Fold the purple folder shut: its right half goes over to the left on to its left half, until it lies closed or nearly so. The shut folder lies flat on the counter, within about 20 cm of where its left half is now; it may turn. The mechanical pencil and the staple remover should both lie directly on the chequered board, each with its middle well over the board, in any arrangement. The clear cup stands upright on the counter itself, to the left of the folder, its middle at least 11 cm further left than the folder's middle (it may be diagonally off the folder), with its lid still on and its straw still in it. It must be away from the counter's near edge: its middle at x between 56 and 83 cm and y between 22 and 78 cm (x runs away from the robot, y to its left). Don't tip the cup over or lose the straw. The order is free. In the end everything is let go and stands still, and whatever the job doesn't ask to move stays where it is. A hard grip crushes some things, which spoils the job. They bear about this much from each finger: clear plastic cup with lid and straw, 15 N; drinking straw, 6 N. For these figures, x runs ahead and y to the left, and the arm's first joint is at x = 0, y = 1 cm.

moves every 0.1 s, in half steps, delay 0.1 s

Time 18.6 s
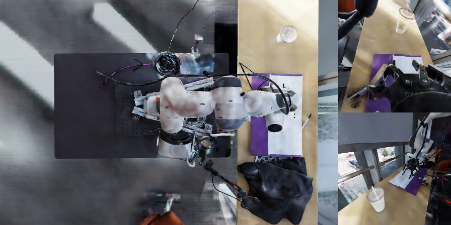C589 R650981288526571565596474490058e560844258

R443484424481508485500
R443486418477510485500
R440488408473510484500
R444488428479508487500
R443488426479506487500
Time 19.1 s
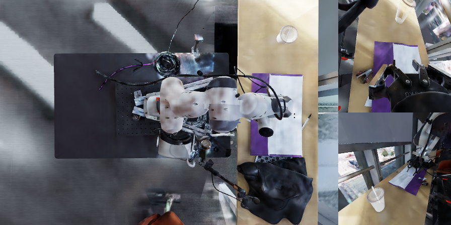C589 R645979273535577554593465489058e554839257

R441492420477508485500
R438494408473508484500
R440496428479506489500
R441496426479506489500
R439498420475508486500
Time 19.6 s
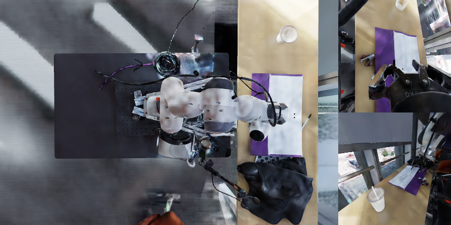C589 R641979259543580542590457490058e549836256

R436500410471508484500
R440500428477506489500
R439502426477506491500
R439504420475506488500
R436506410471508488500
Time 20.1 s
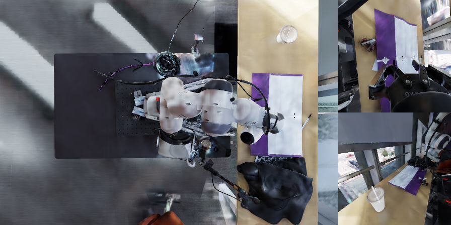C589 R637980245551581529586449491058e547835254

R440506428477506491500
R439508426476506493500
R437510424475506490500
R433512414471508490500
R438512432474506492500
